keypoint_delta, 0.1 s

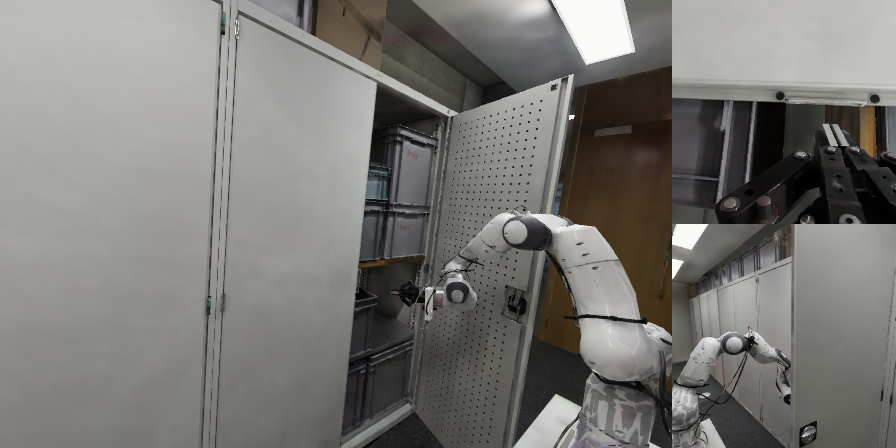R 309 402 1180, -94 9 33, -9 -100 3, 1. Camera 835, 1 9 100, 100 -9 0

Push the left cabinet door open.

R463504528498500496498491496
